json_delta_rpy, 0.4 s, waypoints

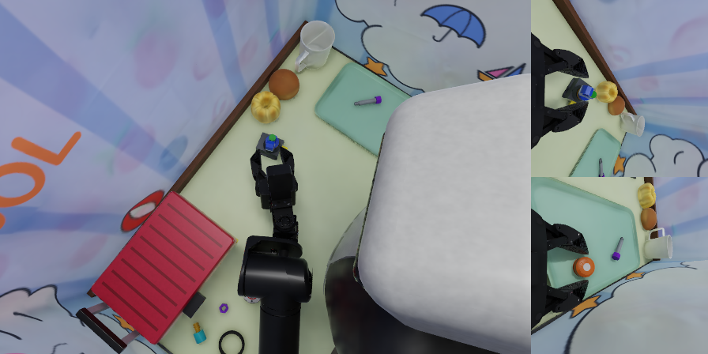R 58 -456 18, 79 -22 -57, -28 -96 0, 53. L 320 -106 120, 58 -64 -50, -74 -67 0, 47. Camera 200 85 871, 12 -17 -98, -82 -58 0

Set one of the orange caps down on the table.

{"right": {"position": {"x": 0.0, "y": 0.8, "z": -0.4}, "rotation": {"roll": 0.2, "pitch": 0.2, "yaw": 0.8}, "grip": 0.31}, "left": {"position": {"x": -19.6, "y": 5.0, "z": 4.4}, "rotation": {"roll": 0.1, "pitch": 0.0, "yaw": -0.2}}}
